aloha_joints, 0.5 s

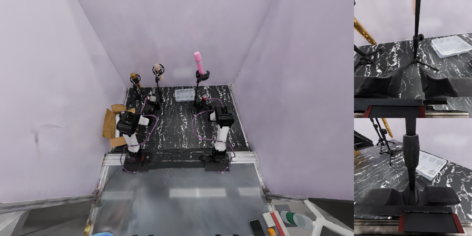R joints 2 122 50 69 -46 1, 477 -165 81, 67 74 -5, 74 -67 -6, 16. L joints -16 106 39 63 -8 1, 469 195 112, 99 -15 -9, -15 -99 -3, 50. Camera -197 -22 977, 50 2 -87, 1 -100 -2
[-0.287, 1.856, 0.674, 1.095, -0.132, 0.022, 0.58, 0.031, 2.131, 0.864, 1.212, -0.799, 0.025, 0.19]

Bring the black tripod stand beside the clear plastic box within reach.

[-0.292, 2.038, 0.908, 1.092, -0.886, -0.001, 0.64, -0.213, 2.100, 1.041, 1.245, -0.919, 0.029, 0.00]
